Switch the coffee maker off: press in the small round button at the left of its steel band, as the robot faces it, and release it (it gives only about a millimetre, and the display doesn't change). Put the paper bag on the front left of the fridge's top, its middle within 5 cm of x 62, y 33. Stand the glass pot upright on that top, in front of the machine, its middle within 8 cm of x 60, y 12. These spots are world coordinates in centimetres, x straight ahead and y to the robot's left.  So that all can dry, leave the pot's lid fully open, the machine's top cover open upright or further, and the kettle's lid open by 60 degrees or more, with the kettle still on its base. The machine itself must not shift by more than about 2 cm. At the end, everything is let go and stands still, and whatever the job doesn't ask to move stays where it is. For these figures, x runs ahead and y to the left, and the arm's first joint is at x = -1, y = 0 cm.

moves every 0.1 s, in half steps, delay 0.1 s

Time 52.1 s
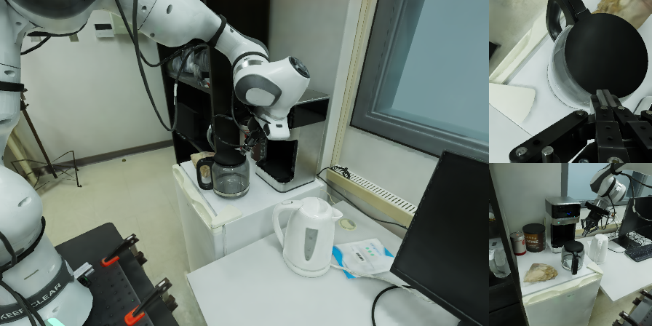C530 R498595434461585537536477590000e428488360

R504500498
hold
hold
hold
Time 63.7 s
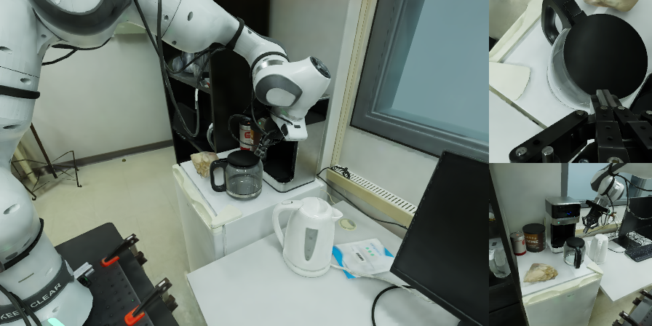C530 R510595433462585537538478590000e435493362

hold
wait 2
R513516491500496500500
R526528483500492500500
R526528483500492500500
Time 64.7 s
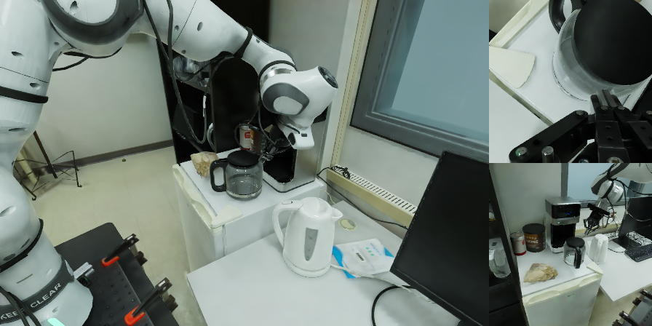C530 R514601430460585535534478591000e439497363

R504528504
R504522504
R503520506
R503518506
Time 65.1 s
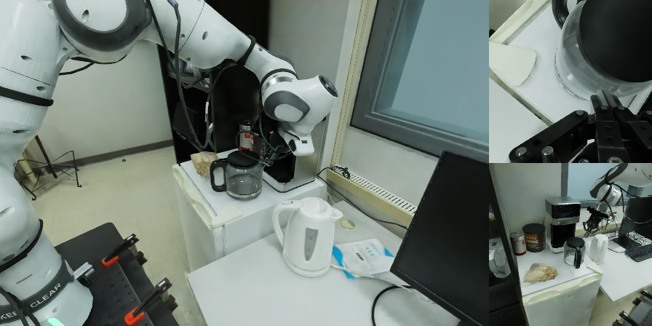C530 R514605430459584535533478592000e441499365

R505520507
R506520505
R508518505
R510512505
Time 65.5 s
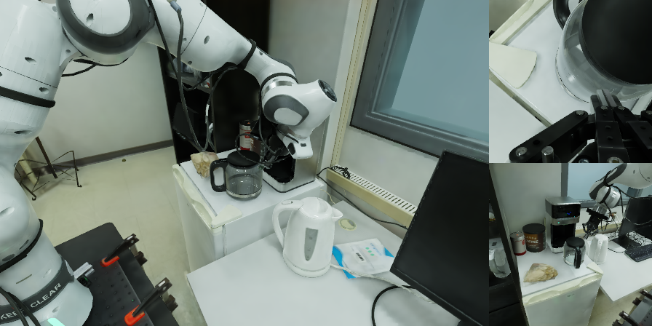C530 R513608430458584534533479592000e441500366

R510508505
R510504505
R510504505
R510504503
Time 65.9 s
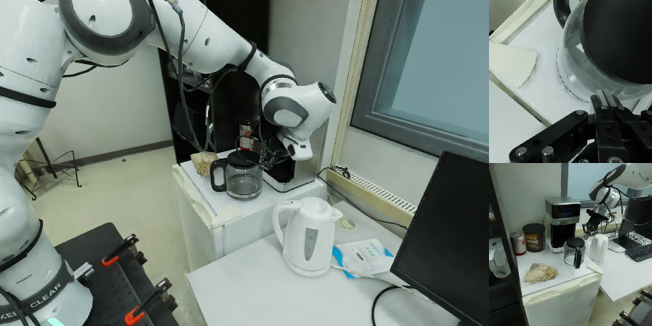C530 R513609430458584534533479592000e442501366

R508502503
hold
hold
hold
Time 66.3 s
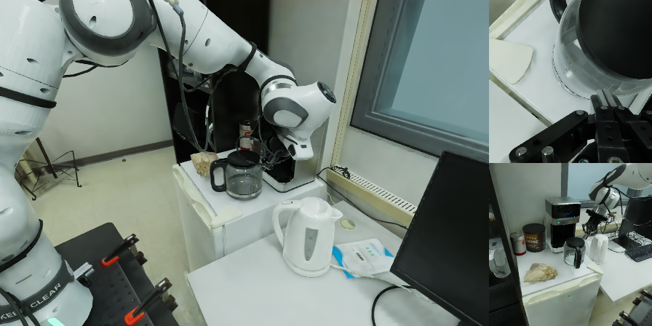C530 R514609431460585535533478592000e442501366

hold
R496500498
R496500498
R496500498
R496500498
R496500498
R496500498
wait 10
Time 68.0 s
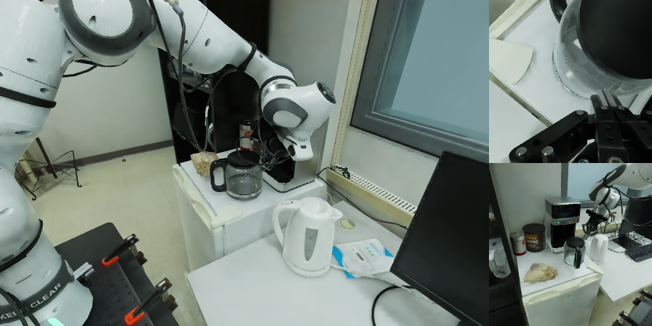C530 R514610431460585535533478592000e442501366

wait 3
R493500505
R489500509
R482500514
R480500516
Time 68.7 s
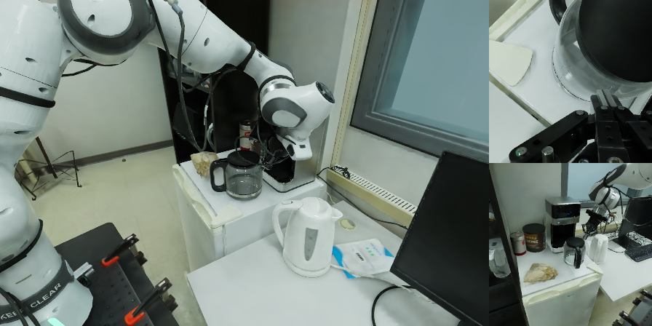C530 R514609431460584535533477592000e442500365

R482500516
R485498512
R489496509
R489496507
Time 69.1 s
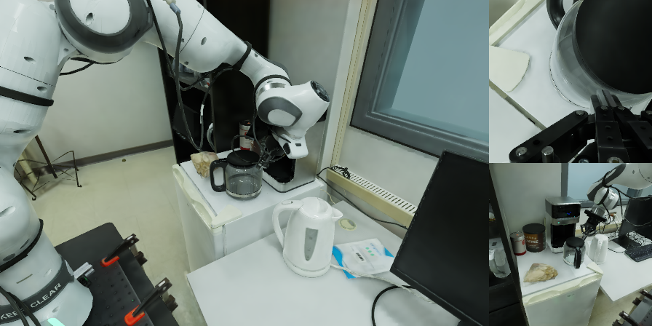C530 R511609434460585535532477592000e440500366

R491492505
R491488505
R491484505
R491482505
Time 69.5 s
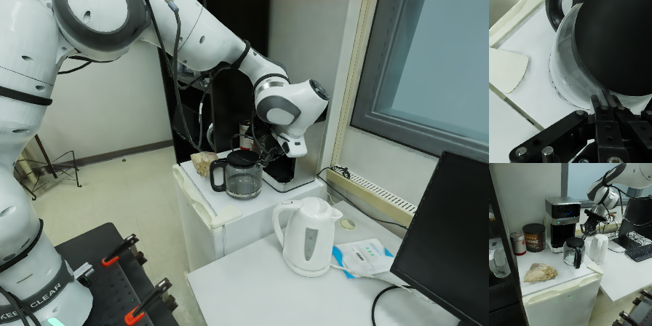C530 R510608434460585536531476592000e440499366

R489476505
R485472504
R479460506
R471450507
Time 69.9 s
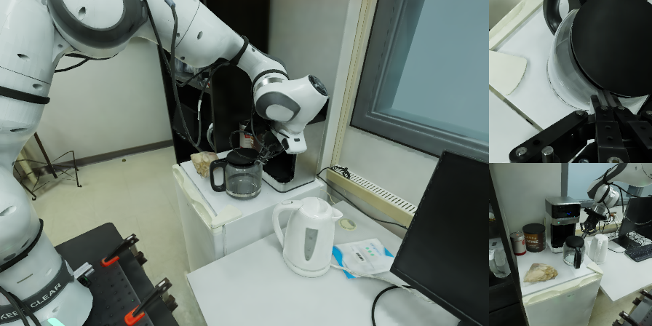C530 R510606435461585536532476592000e439498365

R463442504
R456436501495502506500
R446436494495502506500
R441438490495502506500
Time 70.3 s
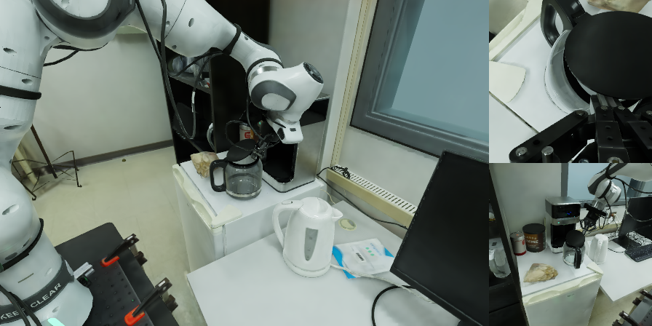C530 R507599436462585536532476592000e436494363

R435444483497502506500
R432448479497502506500
R440460478497502506500
R450470481496504504500
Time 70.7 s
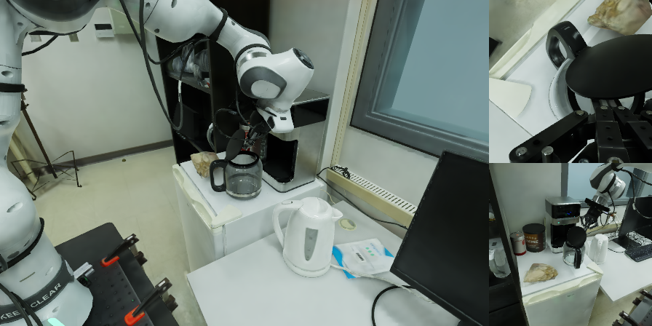C530 R500591436461585535531476592000e430488358

R461480484496504504500
R477490488496504502500
R483494490
R487496491496506500500
